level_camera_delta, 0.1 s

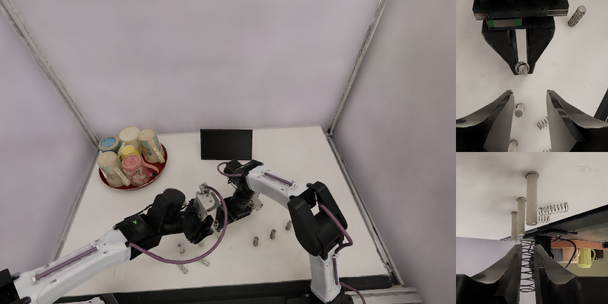R -51 772 352, -40 88 -26, 57 2 -82, 14. L -83 711 322, 69 62 39, 51 -3 -86, 36. Camera 859, -2 75 66, 100 3 0

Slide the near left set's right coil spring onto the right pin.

R501495498496502500486 L513490517506495495501
